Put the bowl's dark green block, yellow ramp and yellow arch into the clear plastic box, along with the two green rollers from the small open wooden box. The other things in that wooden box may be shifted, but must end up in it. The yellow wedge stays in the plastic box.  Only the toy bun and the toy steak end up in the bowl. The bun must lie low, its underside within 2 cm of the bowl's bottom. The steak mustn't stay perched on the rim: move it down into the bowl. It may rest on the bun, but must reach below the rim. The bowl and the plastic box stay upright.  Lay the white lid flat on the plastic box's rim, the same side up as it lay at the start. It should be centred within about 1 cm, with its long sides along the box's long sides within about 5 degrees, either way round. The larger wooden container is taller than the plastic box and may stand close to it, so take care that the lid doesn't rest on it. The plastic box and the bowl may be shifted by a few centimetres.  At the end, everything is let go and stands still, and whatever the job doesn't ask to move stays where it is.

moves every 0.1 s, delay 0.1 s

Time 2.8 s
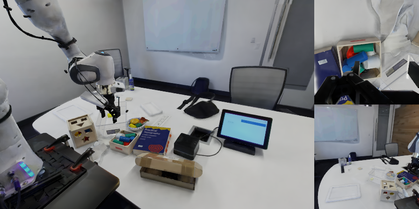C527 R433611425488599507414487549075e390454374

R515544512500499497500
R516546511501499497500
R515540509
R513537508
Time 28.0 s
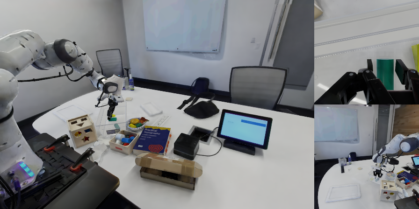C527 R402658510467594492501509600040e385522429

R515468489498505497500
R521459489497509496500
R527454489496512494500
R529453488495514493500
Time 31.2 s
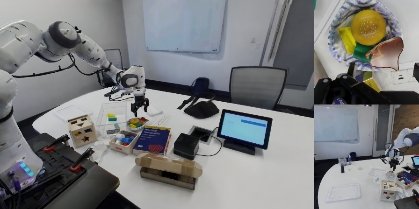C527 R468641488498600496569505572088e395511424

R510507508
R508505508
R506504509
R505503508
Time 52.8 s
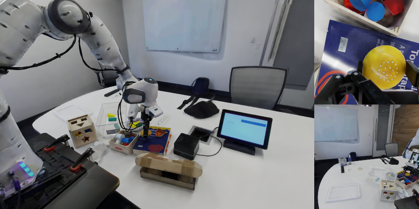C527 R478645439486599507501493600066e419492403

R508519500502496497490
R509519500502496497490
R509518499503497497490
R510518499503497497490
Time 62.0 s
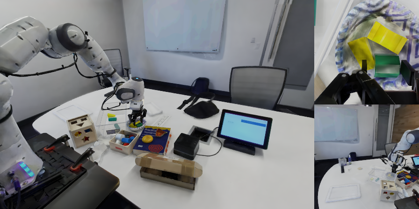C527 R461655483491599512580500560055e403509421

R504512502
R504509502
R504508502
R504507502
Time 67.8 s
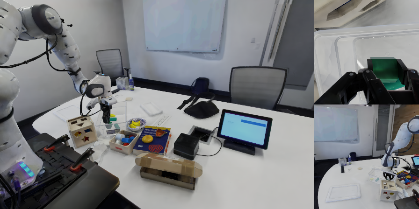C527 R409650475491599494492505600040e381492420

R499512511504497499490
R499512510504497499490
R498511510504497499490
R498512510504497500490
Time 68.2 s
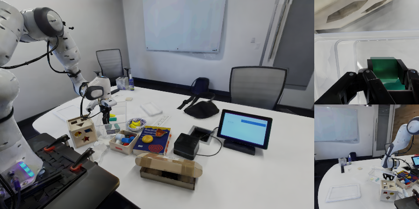C527 R408653474492599494488505599040e381494421

R500509511504498500490
R501507512504499500490
R503504512504500499490
R502503513504500499490
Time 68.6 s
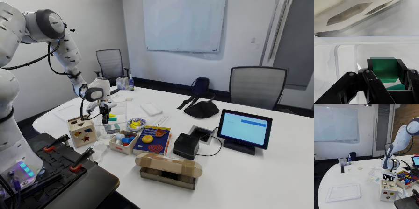C527 R407655474491599493486505599040e381495422

R502502512504500499490
R502502512504500499490
R502503510503500499490
R501503506502500500514
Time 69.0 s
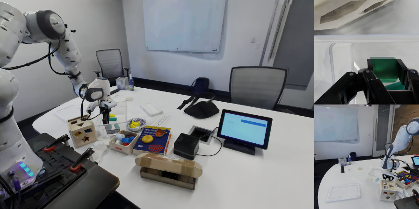C527 R407655475492600495486504599040e381495422

R501502503501500500512
R500501501500500500512
R500500500500500500505
hold
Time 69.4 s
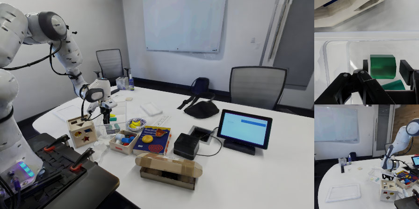C527 R408656477492600497486502599052e383496422

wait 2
R504489496
R509479493
R517467495500501498500
R524457497500502497500
R529450497500502497500
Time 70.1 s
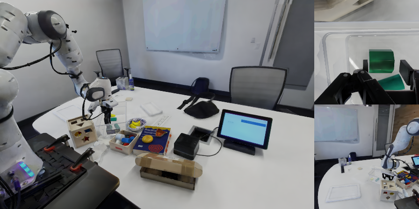C527 R411653478494600498486501599052e383495421

R529447496499502498500
R535445498498503497488
R541443500498504497488
R541451504498504497492
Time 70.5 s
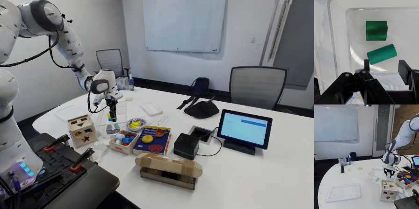C527 R423641480498600500487500599044e384488418

R539460508498504497500
R536469512498504498500
R525479509498504499500
R526489512498504499500
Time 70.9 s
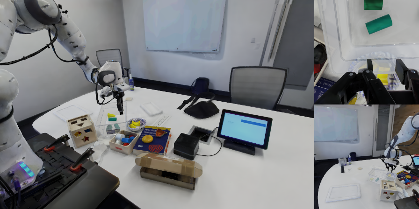C527 R436630484501600501488500599040e386485415

R530498515498504498500
R537504520498504498500
R531507516498504498500
R528519514498504498500
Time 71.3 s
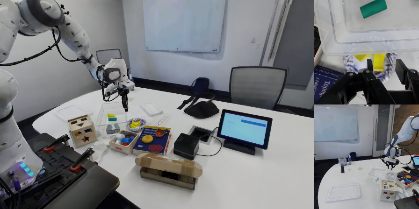C527 R445628488503600501489499599040e388487416

R525529512498504497500
R523536512498504497500
R519532511499504498500
R515531509500504498500
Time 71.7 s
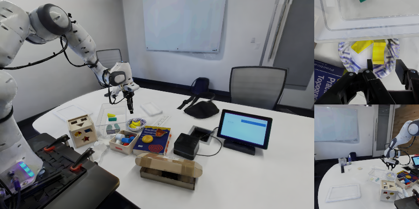C527 R452635490505600500491500600040e391495419

R511526507501503498500
R507522506501503498500
R504519506501503499500
R503515506501504499500
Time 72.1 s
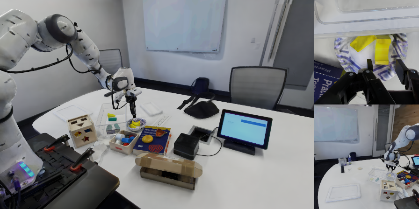C527 R456643490508600499491502600040e393502422

R502512506502504499500
R502510506502504499500
R501509505502503500500
R501509505502503500500
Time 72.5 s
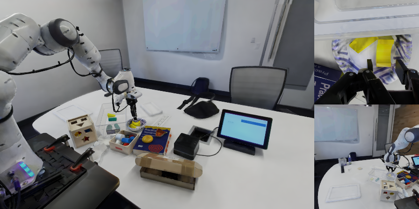C527 R457647490509600499492502600040e394506423

R501509505502503500500
R501506505502503500500
R500503505501503500500
R499501506501503501500
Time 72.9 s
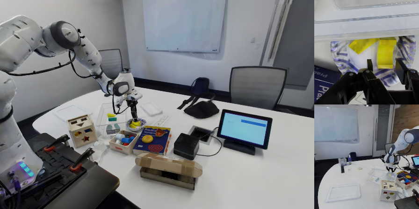C527 R458650489510600499492501600040e394508424

R499499506501503501500
R498499505501504501500
R498499504501504501500
R498500503501503501500
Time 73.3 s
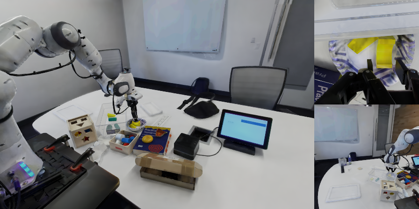C527 R458650490510599500492501600040e395508424

R498500502
R498500501
hold
hold
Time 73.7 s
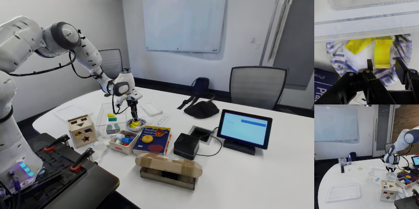C527 R458650491510600501495500600040e395508424

hold
hold
R499504498505496500500
R498509498511493499500
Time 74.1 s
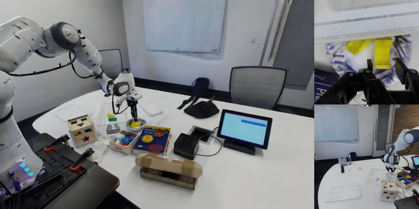C527 R458650491509600500495500600040e395508424

R500515498511493498500
R502518494508494498500
R503512495504496498500
R502510498503497498500
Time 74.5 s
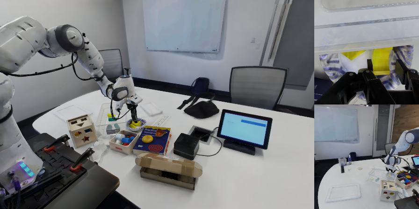C527 R457655491509599509492491599040e399510423

R502509500502497498500
R502509502502497499500
R503507502502497499500
R504508502502497498500
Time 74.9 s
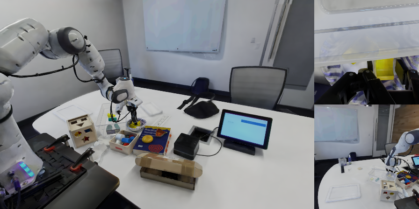C527 R457657490509599510492491599040e399511423

R505508502502497498500
R504509502502497498500
R504509503502497498500
R504507503502497498500
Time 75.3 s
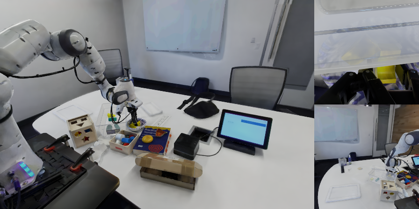C527 R457660490509599510492491599040e400513423

R504504502502497498500
R503502502501497498500
R503501502501497498500
R503500502501497498500
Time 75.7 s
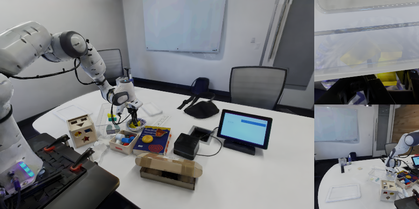C527 R457661491509599510492491599040e400515423

R503500501501497498500
R502500501501497498460
R502501500501498499460
R500501500501499500464
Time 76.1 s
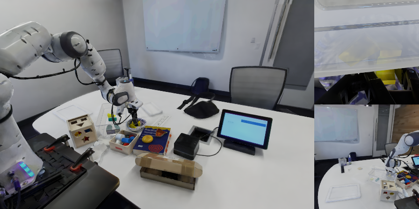C527 R458661491510599511489490599033e400515423

R500500499500500500471
R500500499500500500471
R500500499500500500471
R498494497
R497488494
R496476491
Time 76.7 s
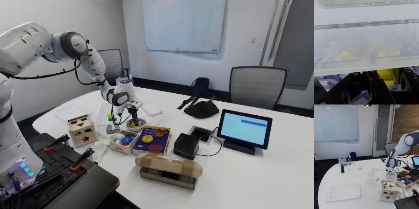C527 R458661491510599512489490599029e400515423

R494464488
R491444490
R489428493500500502490
R484417499500500503490
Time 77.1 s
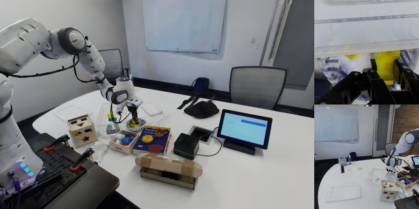C527 R459657491511599513489489599029e400511423

R478413501499500505490
R467419508498500505490
R459427513498500505490
R454447515497501504490
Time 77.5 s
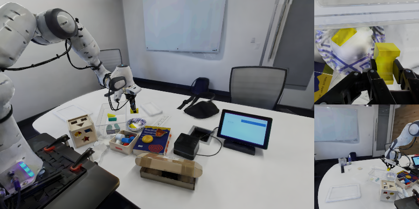C527 R455633498508598517487484598029e396495418

R452465514497501504490
R455478513496502503490
R457492510496502502490
R459499510496502502490
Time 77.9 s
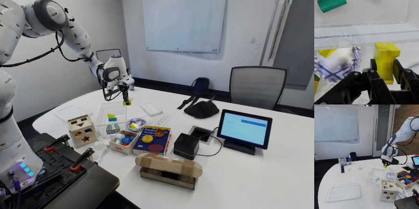C527 R441623506504598519487482597029e389489417

R460504512497502502490
R472504508497502501490
R476513510497502501490
R478521513498503501490
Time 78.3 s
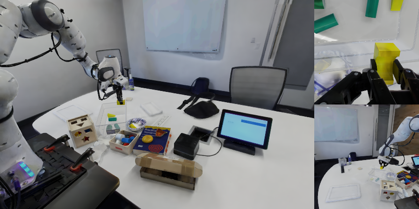C527 R430624510502598518486482597029e385489418

R475529517499503501490
R481524514
R485529516499502501490
R488533518
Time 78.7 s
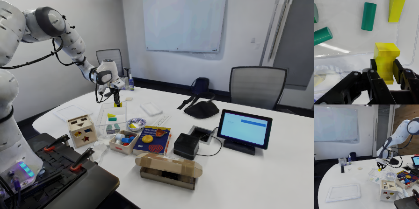C527 R423632513500598517486483598029e384495421

R489538520501503501490
R492530517501503501490
R495531516501503501490
R498529515501503502490
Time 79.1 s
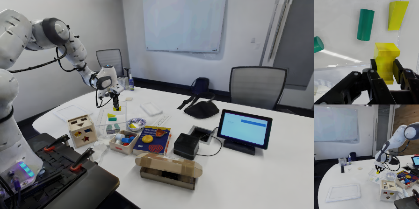C527 R419641517500598517486483597029e383503425

R500527515501503502490
R501525514501503502490
R501519512501503501490
R500515511
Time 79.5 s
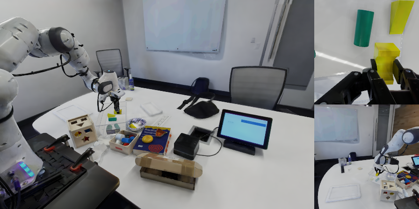C527 R419650519498598518487482597029e385510427

R500512510
R499510508
R500510507
R500509506
